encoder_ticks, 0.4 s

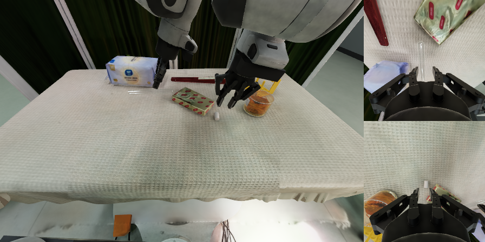R joints -6 7 17 -151 22 159 126, 419 -153 69, 0 18 -98, 2 98 18, 30. L joints -7 31 -16 -111 35 123 -7, 541 97 66, -6 40 -91, -99 -11 2, 42. Camera 76 -23 337, 68 3 -73, 5 -100 0
1981,2132,2242,325,2302,3860,3483,30,1966,2403,1862,783,2442,3443,1966,42

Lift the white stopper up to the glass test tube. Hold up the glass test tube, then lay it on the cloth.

1985,2161,2248,337,2317,3880,3497,30,1956,2420,1872,797,2461,3443,1949,42
